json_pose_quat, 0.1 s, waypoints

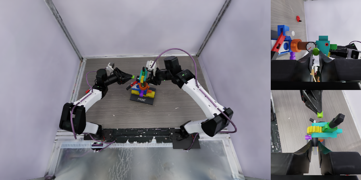R 279 -51 286, 28 82 -50, 96 -25 12, 18. L 334 66 252, 53 -84 -12, -2 -15 99, 19. Camera -164 11 956, 49 2 -87, -1 -100 -3
{"right": {"position": [0.279, -0.051, 0.286], "rotation": [0.262, -0.665, -0.554, -0.427], "gripper": 0.018}, "left": {"position": [0.334, 0.066, 0.252], "rotation": [0.628, 0.728, 0.171, 0.214], "gripper": 0.019}}

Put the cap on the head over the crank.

{"right": {"position": [0.280, -0.051, 0.286], "rotation": [0.261, -0.664, -0.555, -0.427], "gripper": 0.000}, "left": {"position": [0.308, 0.056, 0.278], "rotation": [0.680, 0.684, 0.189, 0.186], "gripper": 0.000}}
